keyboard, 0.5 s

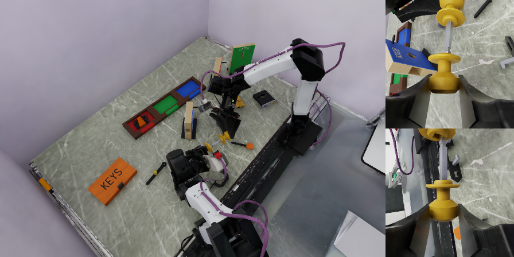R 144 834 507, -29 43 -85, -35 78 52, 40. L 41 832 429, 53 34 78, 51 61 -61, 40. Camera 939, 0 84 54, 100 0 0

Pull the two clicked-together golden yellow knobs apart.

R> f1 w3 q1 j1 x40 L> x40
